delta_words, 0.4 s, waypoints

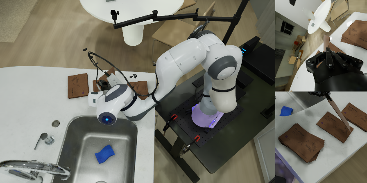R -159 866 615, -13 50 86, 62 71 -32, 2. Camera 1039, 0 84 55, 100 -1 0

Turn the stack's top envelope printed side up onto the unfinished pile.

R left 51 down 2 away 15 tipaway 4 ccw 16 tipright 24 close 2
